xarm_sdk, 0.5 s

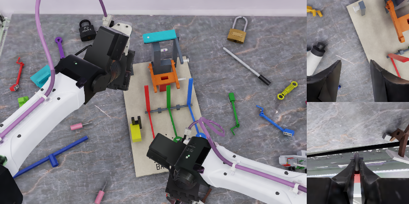R 104 -45 69, -6 7 -100, -26 -96 -5, 7. L 407 116 170, 63 -8 -78, -21 -98 -7, 45. Camera 5 6 868, 42 1 -91, 0 -100 -1
right.set_servo_cartesian([103.7, -45.3, 68.8, -177.2, 4.3, -14.9])
right.set_gripper_position(70)
left.set_servo_cartesian([406.7, 116.1, 170.0, -175.0, -38.9, -15.3])
left.set_gripper_position(438)

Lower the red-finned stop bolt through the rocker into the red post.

right.set_servo_cartesian([132.1, -45.9, 111.0, -168.3, 18.9, -23.9])
right.set_gripper_position(0)
left.set_servo_cartesian([348.4, 101.5, 246.9, -164.9, -52.6, -38.6])
left.set_gripper_position(383)
